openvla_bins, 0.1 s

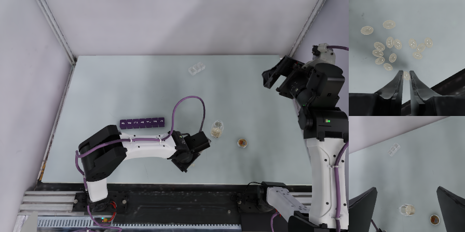R 318 -119 740, -4 -65 76, 93 26 27, 85. L 32 201 972, 18 32 93, 70 63 -35, 8. Camera 963, -1 -51 -86

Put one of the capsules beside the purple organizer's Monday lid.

128 128 128 128 128 128 255 125 122 124 128 126 125 6
